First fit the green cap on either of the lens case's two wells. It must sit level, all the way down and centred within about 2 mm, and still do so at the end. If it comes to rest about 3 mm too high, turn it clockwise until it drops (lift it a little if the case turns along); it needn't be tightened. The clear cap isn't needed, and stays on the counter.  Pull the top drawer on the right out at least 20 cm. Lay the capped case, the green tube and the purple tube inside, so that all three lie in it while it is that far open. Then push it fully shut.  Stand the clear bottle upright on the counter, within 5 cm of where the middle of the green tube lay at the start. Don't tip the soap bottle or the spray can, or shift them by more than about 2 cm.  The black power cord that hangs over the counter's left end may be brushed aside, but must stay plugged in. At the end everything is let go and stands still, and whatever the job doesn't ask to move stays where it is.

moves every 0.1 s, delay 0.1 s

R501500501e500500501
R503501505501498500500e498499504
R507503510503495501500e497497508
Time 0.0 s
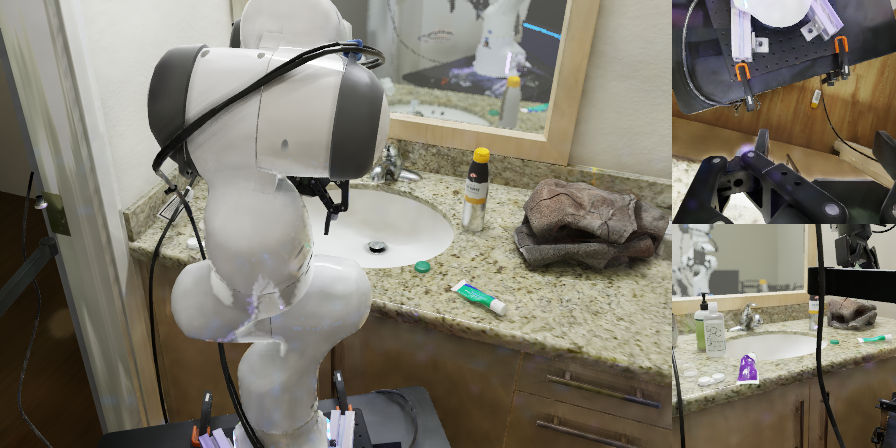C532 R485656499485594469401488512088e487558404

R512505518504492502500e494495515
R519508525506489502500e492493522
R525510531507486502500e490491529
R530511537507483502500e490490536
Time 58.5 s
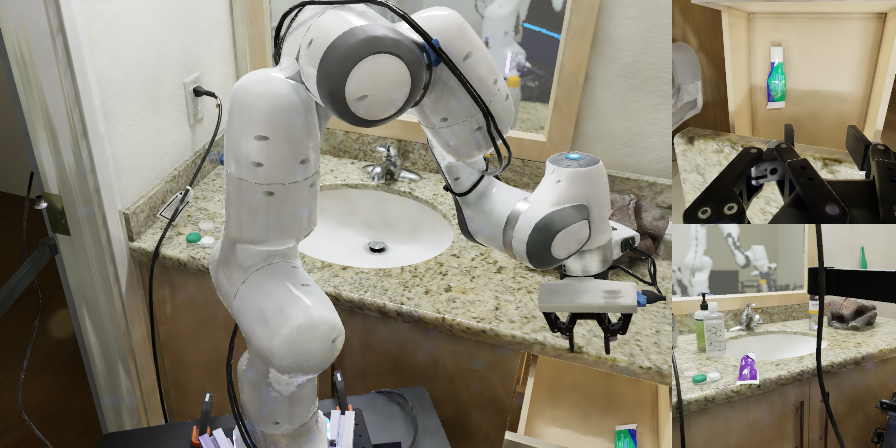C532 R605690468524597494409524532050e504557440

R481484494498502501500
R485492493497502501500
R487496493497502502500
R489496494497502502500
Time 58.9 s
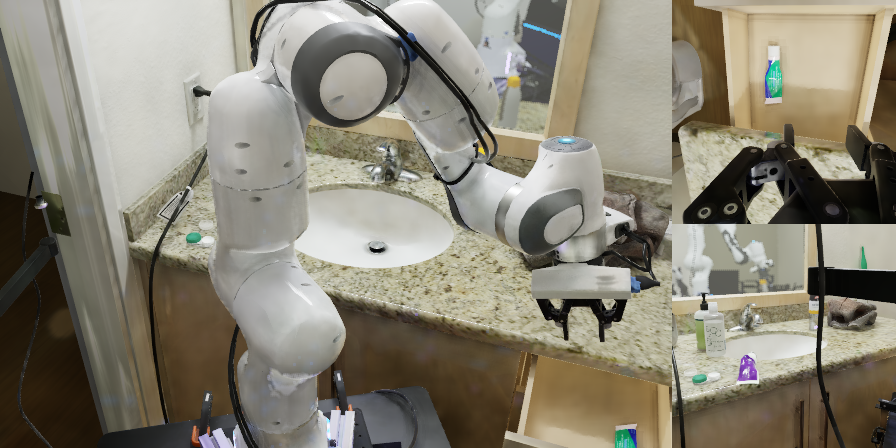C532 R603685468524597494409524532050e499555437

R490495494497502501500
R492494495498502500500
R494495496
R496497497
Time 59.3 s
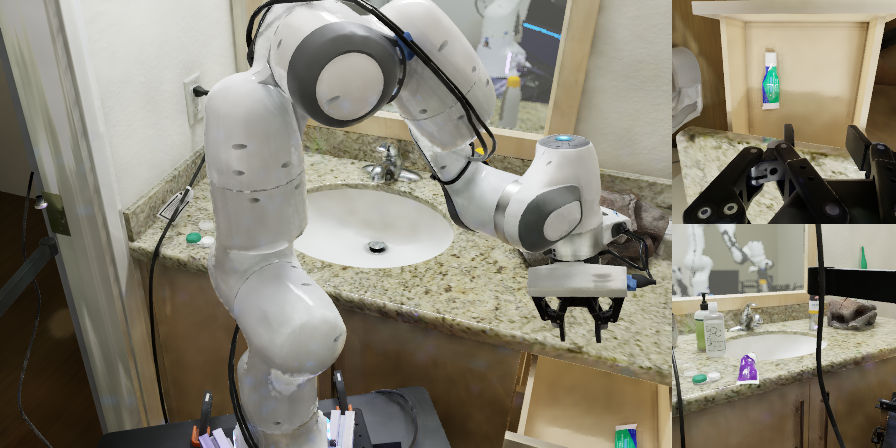C532 R601685467523597492409524533050e497555436

R498499498
hold
hold
hold
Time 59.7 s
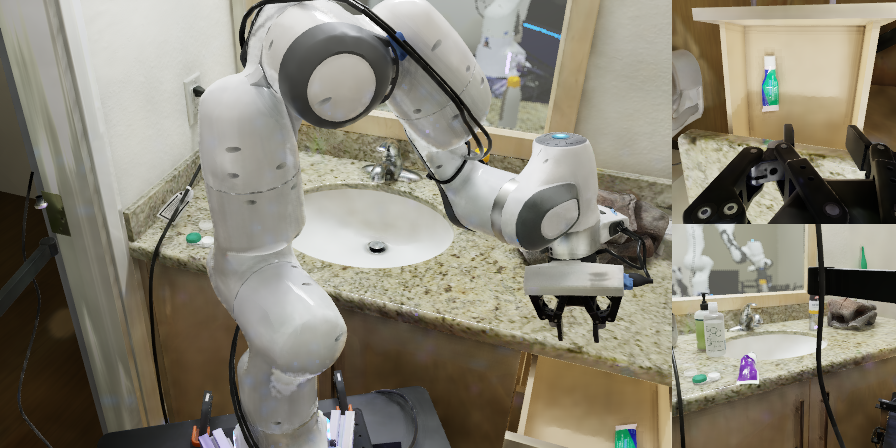C532 R599684466523597492409524534050e496555435

R501501501
R501501501
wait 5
R501501506500499501500e503501503
R498501520500496501500e504501506
R493502542499490502500e506502511
R486503569499484502500e508503517
R476504594499477503500e510504524
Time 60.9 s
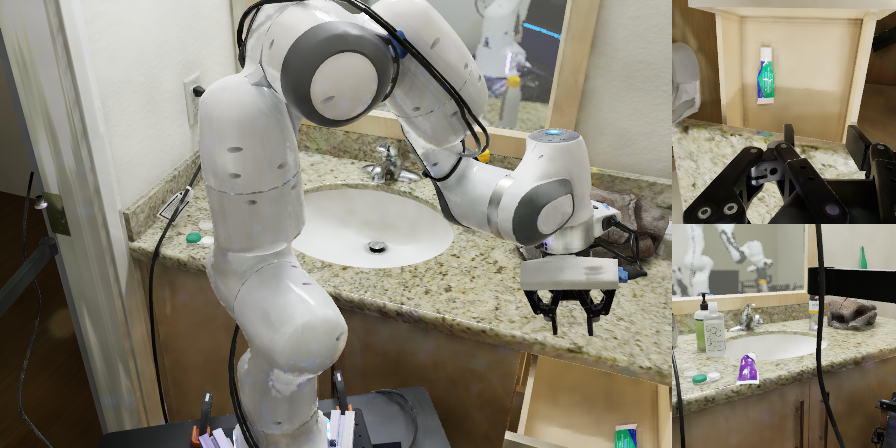C532 R598684470523597492408524531050e496555435

R462505615498472505500e511505531
R445507630498468506500e509507538
R459506595498476506500e509506530
R444508600498474506500e506507534
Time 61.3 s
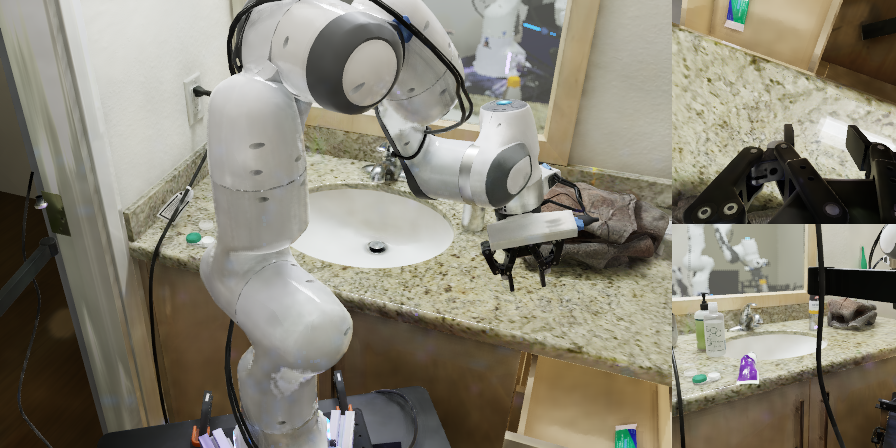C532 R584684505523597497403523502050e496556443

R425509607498469507500e500508538
R439508583498475506500e500507532
R414509594498471507500e494509537
R390510596497466507500e487510540
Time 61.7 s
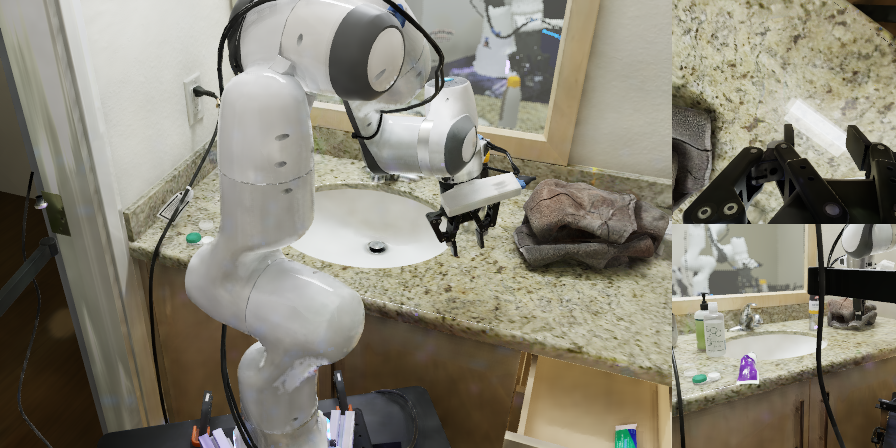C532 R562686534520598502405519475050e495557451

R414508573497474506500e490509532
R389510574496470506500e483510535
R369511569496466507500e477512536
R398510551497474506500e482510529
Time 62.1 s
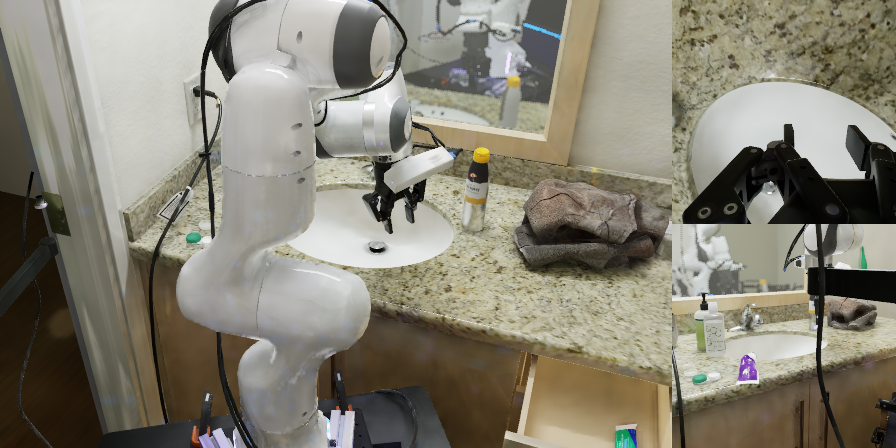C532 R534687554516599504415516451050e491559458

R375511546496471507500e475511530
R363512536495469507500e471512528
R396509526496476506500e477510523
R382510518495475507500e473511522
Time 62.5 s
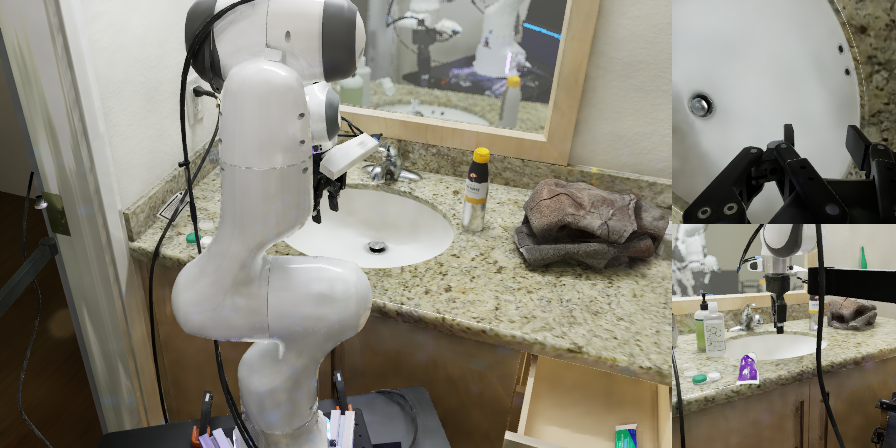C532 R495690568510599505433511426050e483561465

R380510508495474507500e471512520
R373510500494472507500e468512518
R378510493495474506500e468512515
R401509490495479506500e473511513
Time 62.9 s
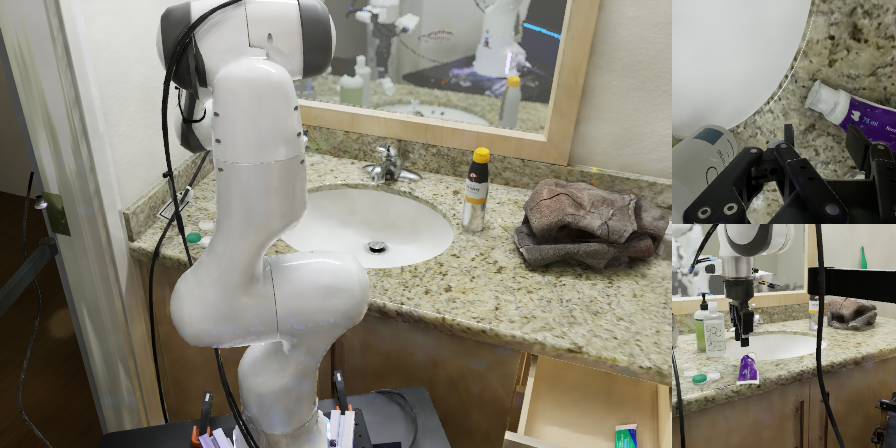C532 R458692570505600504455506411050e474563469

R435508493496486505500e482509511
R468506500496492504500e491507510
R488504504497496503500
R496503506497498503500
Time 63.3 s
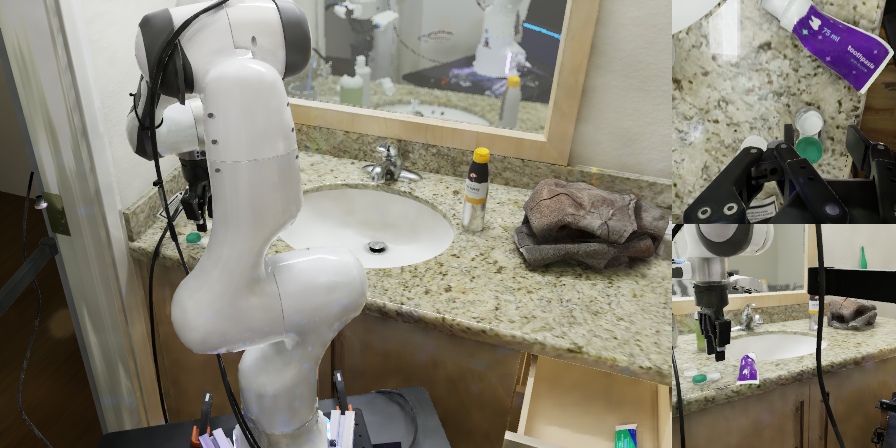C532 R432694565503600502471503404050e467564470

R497502505497498503500
R497502505498499504500
R497502505498499504500
R498502504498499503500
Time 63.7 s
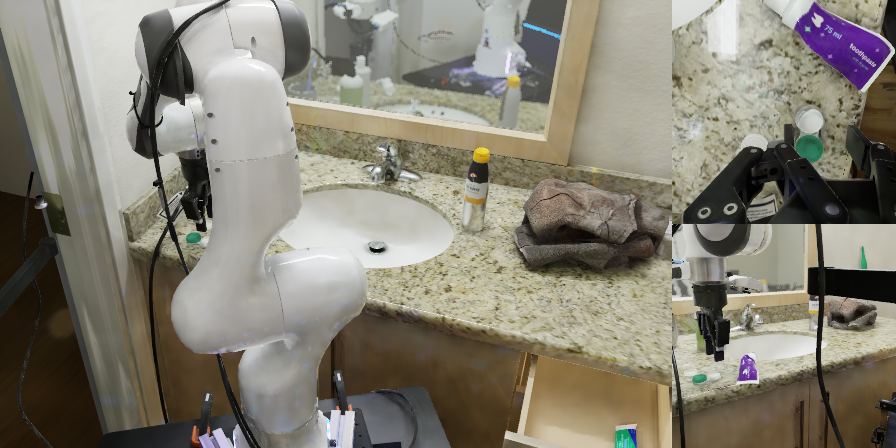C532 R432694566502600501472502404050e467565471

R498502503
R498501501
R497501500
R498500499
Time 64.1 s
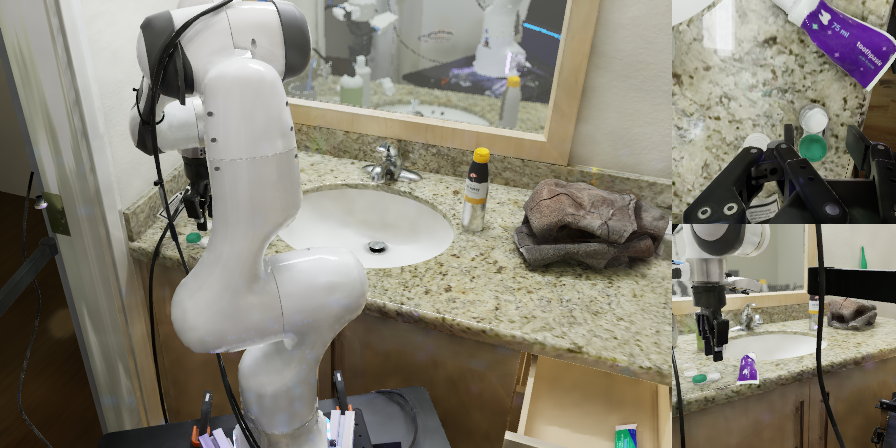C532 R432694567500600500472500404050e467566472

R499499499
hold
hold
hold
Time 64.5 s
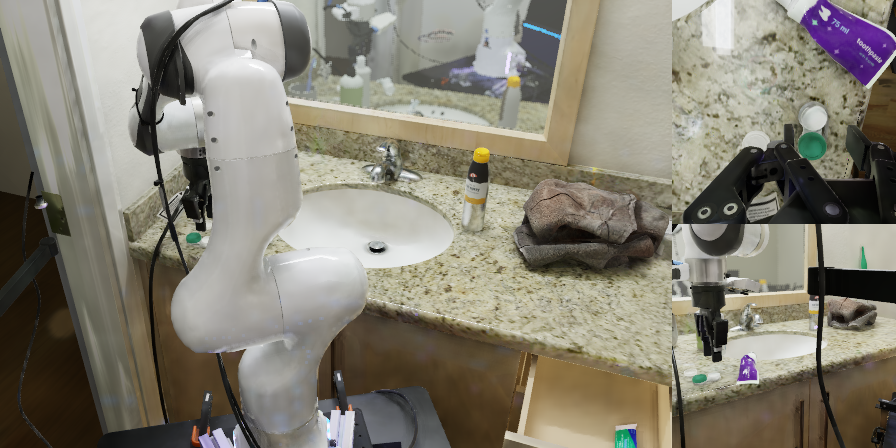C532 R431694567500600500473500404050e466566473

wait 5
R500510499500499500500
R500521498500498500500
R500528499
R500533500
R499532502
R499531504
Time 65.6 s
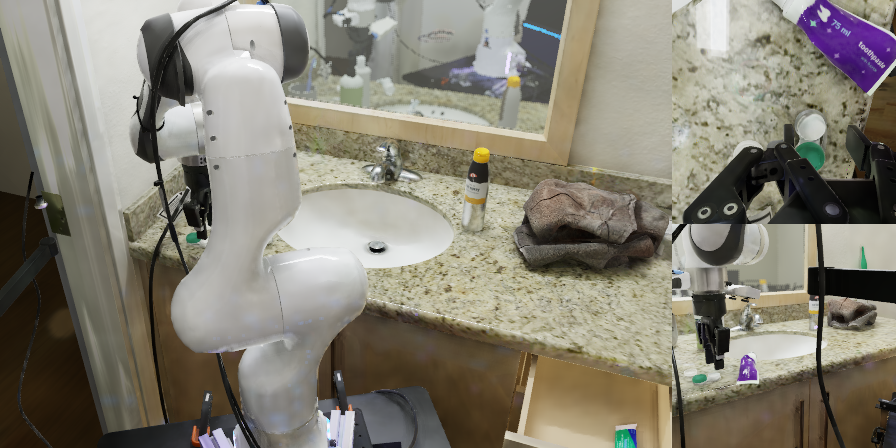C532 R432700566500600497474498404050e466568475

R499522504503499501500
R499514504503499501500
R499508504503499501500
R499504504503499501500
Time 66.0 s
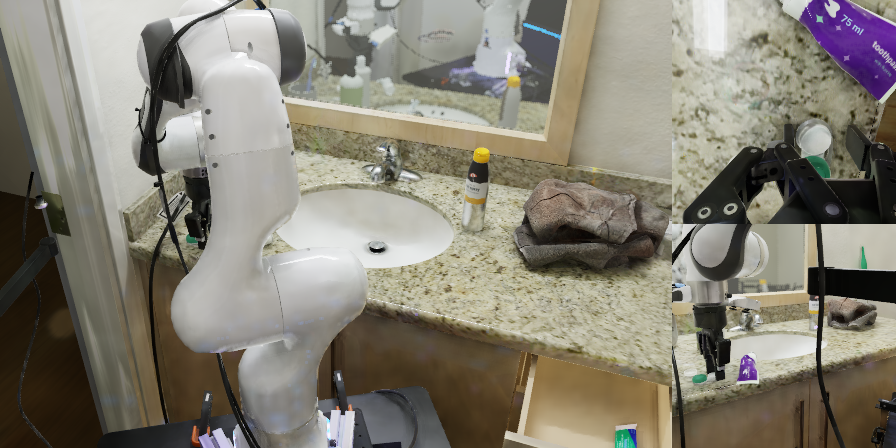C532 R432705566501600497474497404050e465570478

R499504505503499501460
R499504505503499501460
R500504503503500500460
R500504500502500500462
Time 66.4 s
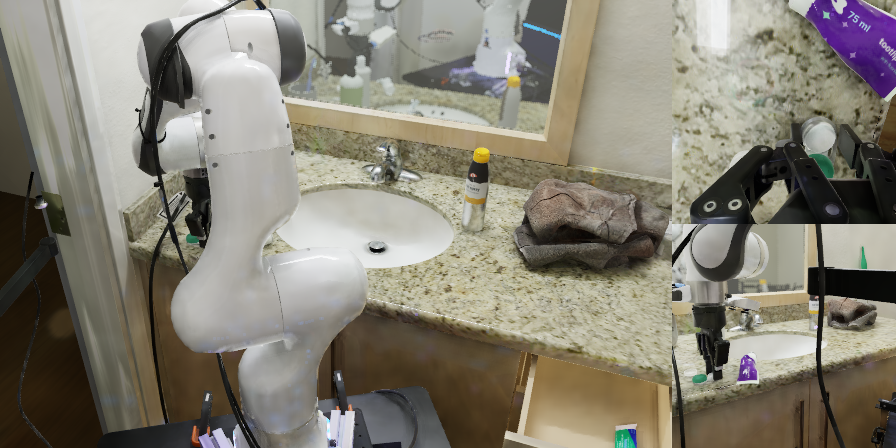C532 R431705567500600499474499403034e465570478

R501504498501500500471
R501505497500500499474
R501505497500500499474
R501505497500500499474
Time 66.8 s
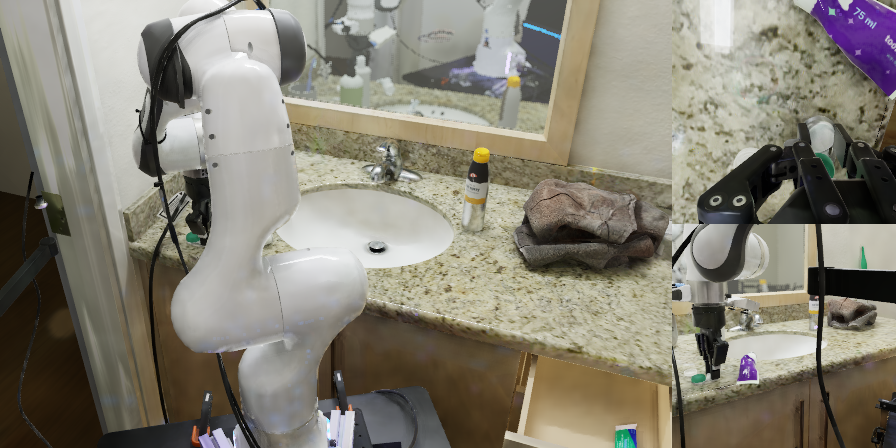C532 R431705568499600500474500403026e465570478

R501505497
R501505497
R501505497
R501505497
R501491497
R501477497
R501464497
R501451497
R502457495
R503467493
R503480493
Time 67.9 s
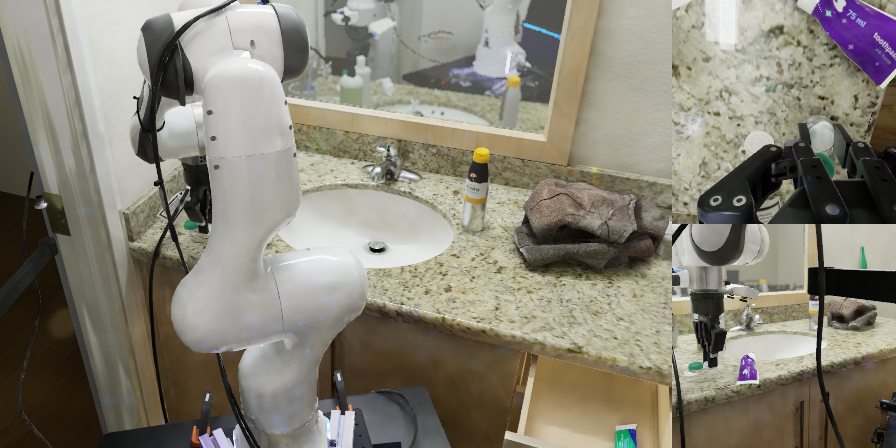C532 R431698569499600502474501403026e466567474

R503489492497500499490
R503492492497500499490
R503492493497500499490
R502491495
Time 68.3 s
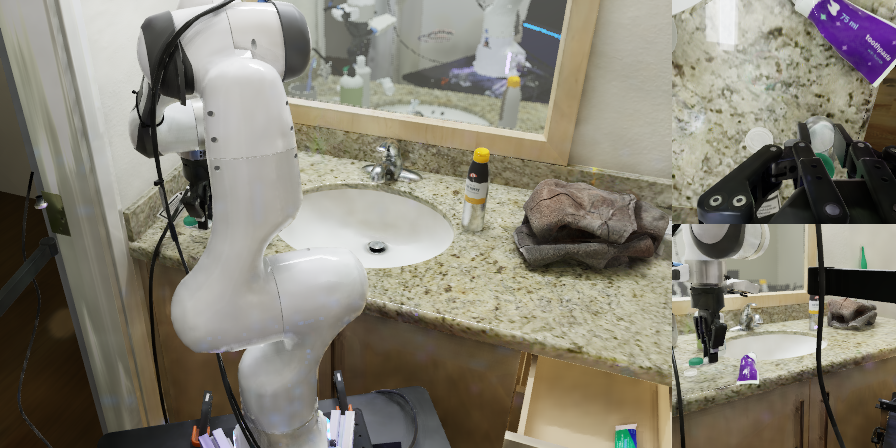C532 R431695568499600501474501403026e466566473

R501492497
R501494499
R500497500
hold
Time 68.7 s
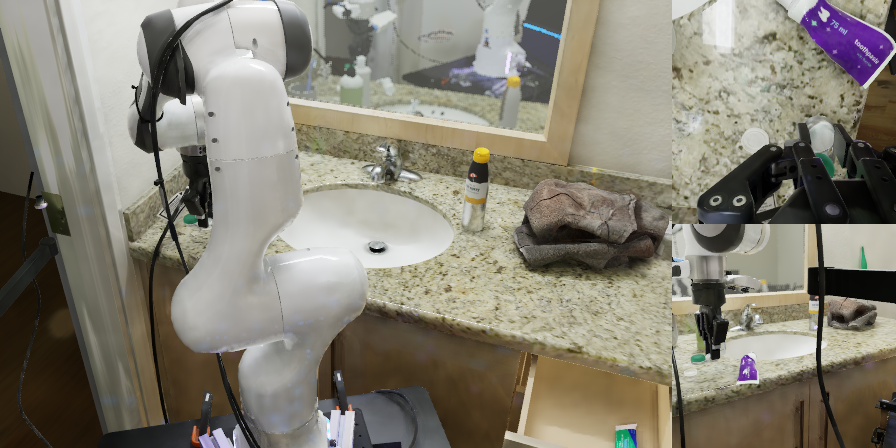C532 R431693567500600500474500403026e467565471

hold
R500502501
R500502501
R500502501
R500502501
R500502501
R500502501
R500502501
R515502498
R529502495
R541502492
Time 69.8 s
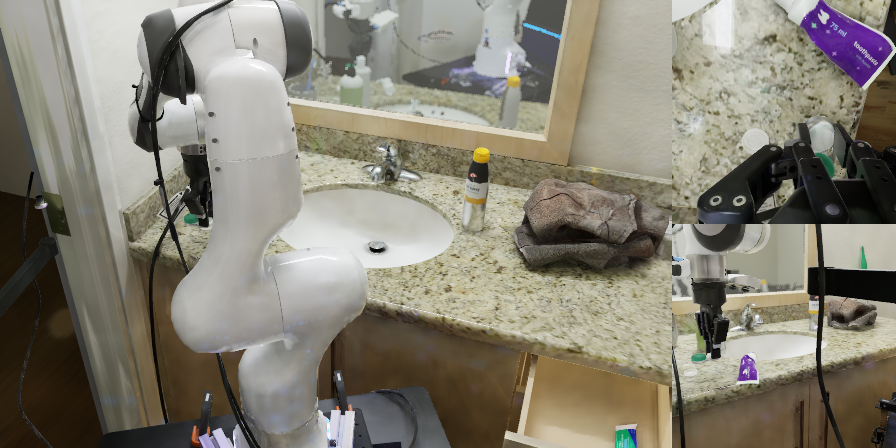C532 R432692567500600500475500403026e467565471

R547500489
R547497486
R545494484
R544494482503500501490
